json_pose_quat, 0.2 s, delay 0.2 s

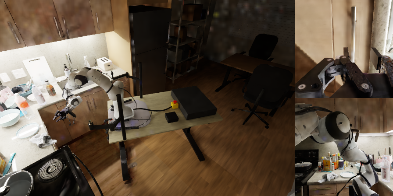R 687 -124 -44, 79 49 -37, 33 16 93, 41. Camera 6 1241 1117, -20 -78 -60, -97 25 0
{"arm": {"position": [0.687, -0.124, -0.044], "rotation": [0.263, 0.414, 0.716, 0.497], "gripper": 0.041}}

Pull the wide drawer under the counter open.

{"arm": {"position": [0.696, -0.128, -0.037], "rotation": [0.278, 0.413, 0.707, 0.502], "gripper": 0.042}}
